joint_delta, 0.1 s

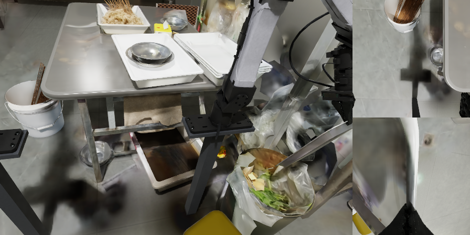R joints -98 90 59 -42 28 -25, -127 -618 106, -50 -18 -85, -84 -15 53, 2. L joints 13 78 98 -83 6 11, 279 357 313, 46 0 -89, 0 -100 0, 94. Camera -414 -17 427, 72 -27 -64, -25 -96 12

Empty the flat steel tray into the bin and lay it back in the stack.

R584490451463652605498
